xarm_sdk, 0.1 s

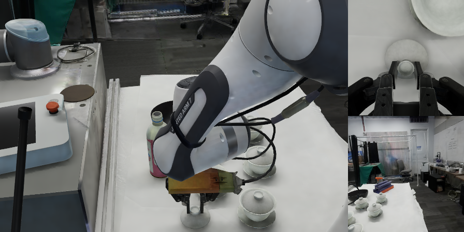R 392 211 42, 0 0 -100, 5 -100 0, 25. Camera -253 203 732, 83 6 -55, 5 -100 -4
arm.set_servo_cartesian([391.8, 211.1, 41.9, 180.0, 0.2, 2.9])
arm.set_gripper_position(250)

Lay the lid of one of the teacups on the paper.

arm.set_servo_cartesian([392.0, 209.4, 37.3, 180.2, 0.0, 2.6])
arm.set_gripper_position(3)
